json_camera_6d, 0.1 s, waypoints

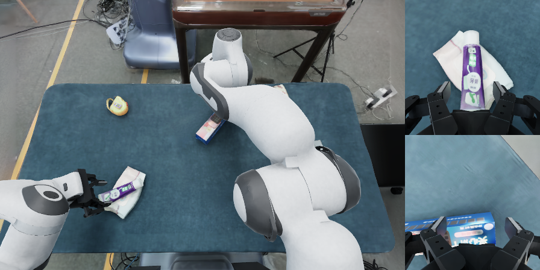R 74 -156 932, 0 40 92, 73 -63 28, 85. L -334 200 759, 38 19 90, 40 85 -35, 62. Camera 874, 0 -39 -92
{"right": {"position": [0.074, -0.156, 0.932], "rotation": [-0.689, -0.664, 0.291, 0.725, -0.629, 0.280], "gripper": 0.085}, "left": {"position": [-0.334, 0.200, 0.759], "rotation": [0.831, -0.497, -0.248, 0.402, 0.846, -0.350], "gripper": 0.062}}

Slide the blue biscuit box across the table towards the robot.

{"right": {"position": [0.076, -0.160, 0.939], "rotation": [-0.707, -0.651, 0.278, 0.708, -0.648, 0.283], "gripper": 0.085}, "left": {"position": [-0.335, 0.200, 0.753], "rotation": [0.833, -0.497, -0.243, 0.401, 0.845, -0.354], "gripper": 0.062}}
